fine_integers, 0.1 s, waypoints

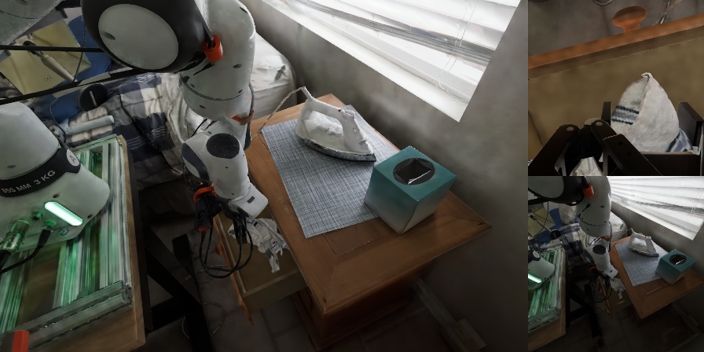R 306 -62 -128, -7 2 -100, 27 96 0, 64. Camera 281 -499 561, 18 65 -73, 91 -40 -13
30629,-6213,-12845,-4176,-30447,-185,6376

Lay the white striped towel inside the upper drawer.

30817,-6120,-17171,-4878,-30678,-79,2436
